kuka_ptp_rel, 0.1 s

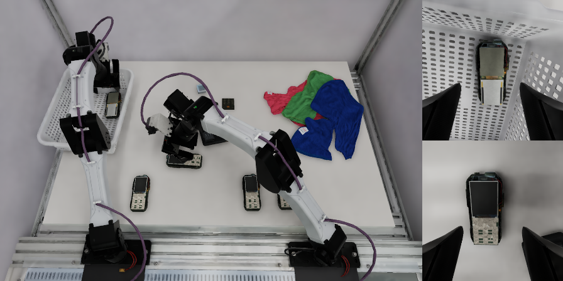R joints 50 138 127 -57 -15 -33, 320 121 68, 2 44 -90, 100 -7 -1, 74. L joints 11 154 160 -70 2 6, 560 415 89, 44 5 -90, 9 -100 -1, 74. Camera -171 11 964, 50 2 -86, 1 -100 -1

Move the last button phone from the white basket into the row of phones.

R: GRIP(74.1)
L: PTP_REL {A1 0.01, A2 -0.18, A3 -0.25, A4 0.08, A5 0.01, A6 0.01}
L: GRIP(74.0)
